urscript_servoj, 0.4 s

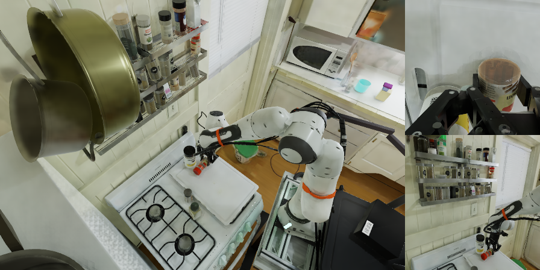R joints 9 15 -16 -127 29 137 -111, 546 -24 92, 3 26 -96, -99 15 1, 46. Camera 228 571 1165, 31 -55 -77, -87 -49 0
servoj([0.1530, 0.2533, -0.2818, -2.2178, 0.5056, 2.3871, -1.9366])
rq_move(120)

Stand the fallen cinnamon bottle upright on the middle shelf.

servoj([0.1709, 0.0975, -0.2850, -2.4242, 0.4688, 2.4627, -1.9240])
rq_move(240)
